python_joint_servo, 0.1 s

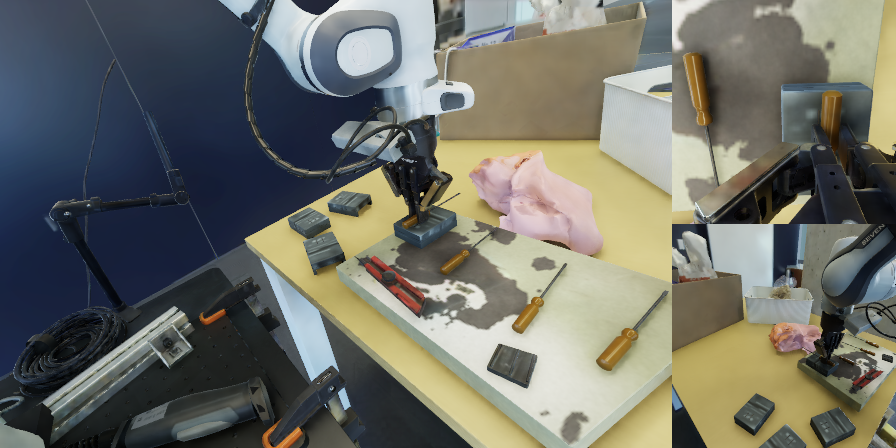R joints 20 38 -21 -107 20 141 -12, 635 2 84, -1 0 -100, 2 100 0, 13. Camera 294 -361 377, 39 78 -49, 81 -55 -22
arm.servo_j([0.347, 0.659, -0.366, -1.863, 0.357, 2.461, -0.217])
arm.gripper.move(0.013)

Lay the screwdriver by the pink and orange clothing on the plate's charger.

arm.servo_j([0.349, 0.640, -0.365, -1.887, 0.354, 2.472, -0.233])
arm.gripper.move(0.000)
